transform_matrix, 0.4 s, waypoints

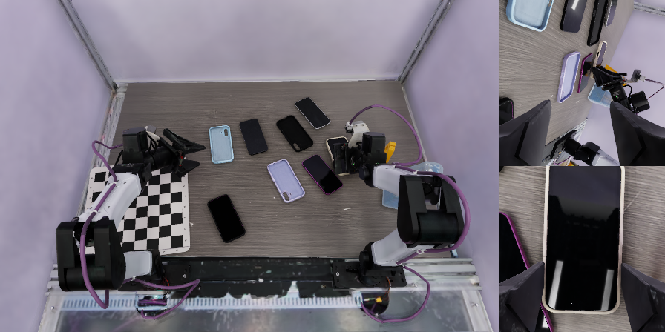R 361 -295 26, 71 13 -69, 18 -98 -1, 75. L 322 182 155, 61 -60 -51, 38 -34 86, 60. Camera -162 16 953, 48 1 -87, -1 -100 -2
right matrix: 0.681 0.176 0.711 0.361 0.118 -0.984 0.131 -0.295 0.723 -0.005 -0.691 0.026; gripper: 0.075
left matrix: 0.692 0.382 0.613 0.322 0.722 -0.342 -0.601 0.182 -0.020 0.858 -0.513 0.155; gripper: 0.060

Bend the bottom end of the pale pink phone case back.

right matrix: 0.668 0.261 0.697 0.362 0.121 -0.962 0.245 -0.224 0.735 -0.079 -0.674 0.071; gripper: 0.058
left matrix: 0.706 0.370 0.604 0.319 0.708 -0.353 -0.611 0.183 -0.013 0.859 -0.512 0.136
